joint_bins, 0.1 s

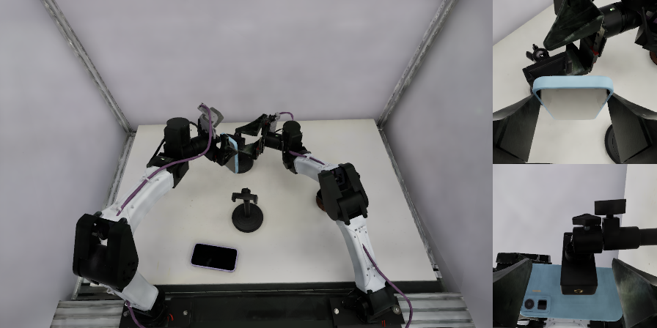R joints 20 145 106 40 -49 97, 527 56 182, 35 94 2, -8 5 -100, 91. L joints -16 96 74 3 31 6, 455 95 244, 63 -71 -32, -73 -68 7, 76. Camera -81 20 904, 57 2 -82, -1 -100 -2

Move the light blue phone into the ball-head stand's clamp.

128 128 128 128 128 128 255 128 128 128 128 128 128 99
